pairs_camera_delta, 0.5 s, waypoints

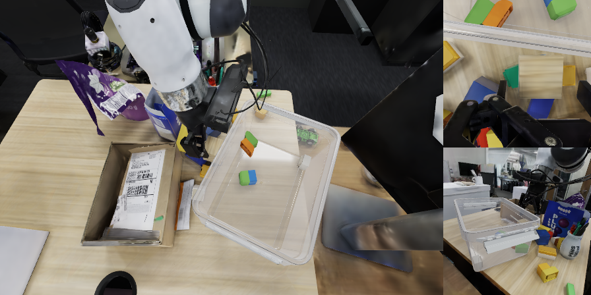R -29 -14 520, 22 51 83, -31 85 -43, 79. Camera 554, 1 -46 -89

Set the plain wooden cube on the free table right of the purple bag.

position x=+11 y=+18 z=+28 rotation rx=-0.1 ry=+0.0 rz=-0.2
